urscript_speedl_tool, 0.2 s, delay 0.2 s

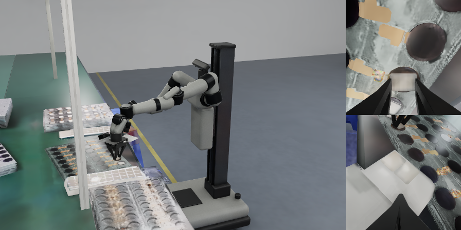R -301 795 1842, -7 44 -90, -95 -31 -8, 0. L -281 812 1618, -1 100 -1, 59 1 81, 28. Base. Camera 835, 0 34 94, 100 0 0

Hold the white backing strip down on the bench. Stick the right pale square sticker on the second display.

speedl(in_tool([0.000, 0.000, 0.000, 0.00, 0.00, 0.00]), a=5) # right
rq_move(255) # right
speedl(in_tool([0.013, -0.008, -0.014, 0.01, -0.02, 0.03]), a=5) # left
rq_move(132) # left
set_base([0.000, 0.000, 0.00])
